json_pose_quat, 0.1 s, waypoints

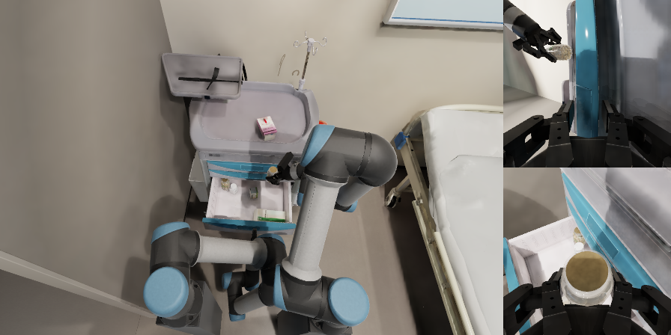R 576 -65 -49, 35 60 -72, 86 -50 0, 48. L 385 2 -306, 82 0 57, 57 0 -82, 34. Camera -119 31 1008, 57 0 -82, 4 -100 3
{"right": {"position": [0.576, -0.065, -0.049], "rotation": [0.187, -0.804, -0.462, -0.323], "gripper": 0.048}, "left": {"position": [0.385, 0.002, -0.306], "rotation": [0.627, -0.326, 0.327, -0.628], "gripper": 0.034}}

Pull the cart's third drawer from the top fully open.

{"right": {"position": [0.575, -0.065, -0.049], "rotation": [0.186, -0.804, -0.462, -0.325], "gripper": 0.008}, "left": {"position": [0.379, 0.003, -0.307], "rotation": [0.627, -0.325, 0.325, -0.629]}}
